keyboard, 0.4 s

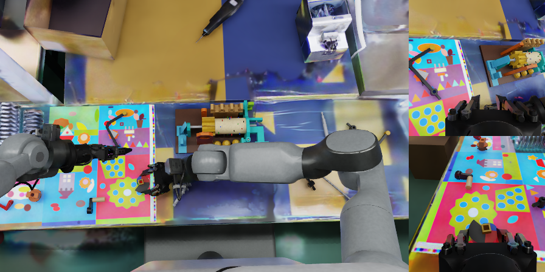R -197 1124 148, -70 71 -11, -15 0 99, 51. L -226 983 228, 62 75 25, 79 -57 -22, 31. Camera 1135, 0 96 26, 100 0 0

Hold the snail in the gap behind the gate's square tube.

R> x40
